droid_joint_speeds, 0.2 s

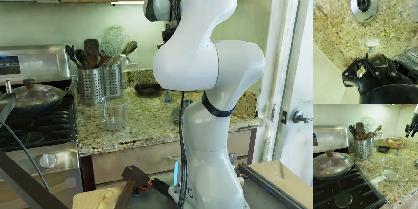R joints -4 5 -7 -126 3 144 -2, 591 -110 211, 22 -2 -98, 18 98 2, 52. Camera -550 274 475, 90 -25 -36, -27 -96 -1

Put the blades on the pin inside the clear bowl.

[-0.01, 0.29, 0.02, 0.16, -0.02, 0.19, 0.02, 0.40]
